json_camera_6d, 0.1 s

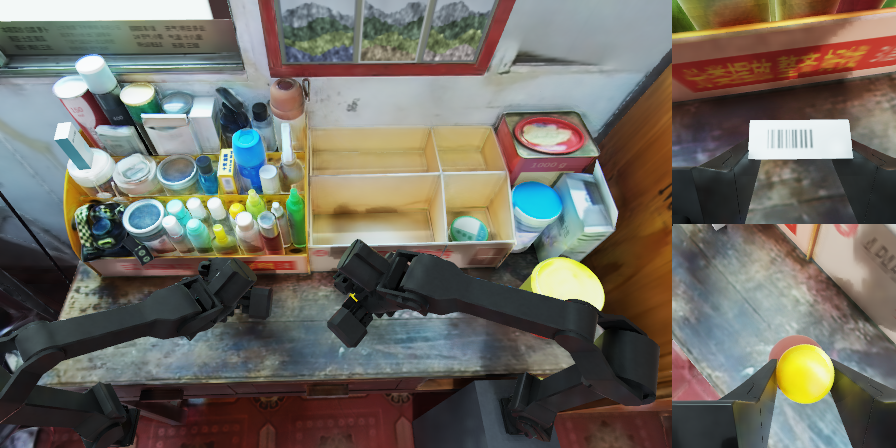R 43 152 766, -33 27 90, 64 -64 43, 30. L -218 147 854, 5 -4 100, 99 11 -5, 44. Camera 860, 1 -54 -84
{"right": {"position": [0.043, 0.152, 0.766], "rotation": [-0.689, -0.723, -0.039, 0.644, -0.636, 0.425], "gripper": 0.030}, "left": {"position": [-0.218, 0.147, 0.854], "rotation": [0.108, -0.993, -0.043, 0.993, 0.110, -0.050], "gripper": 0.044}}

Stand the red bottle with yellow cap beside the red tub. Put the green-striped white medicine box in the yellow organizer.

{"right": {"position": [0.043, 0.152, 0.766], "rotation": [-0.689, -0.723, -0.038, 0.644, -0.636, 0.426], "gripper": 0.024}, "left": {"position": [-0.218, 0.139, 0.841], "rotation": [0.104, -0.993, -0.048, 0.993, 0.107, -0.054], "gripper": 0.038}}
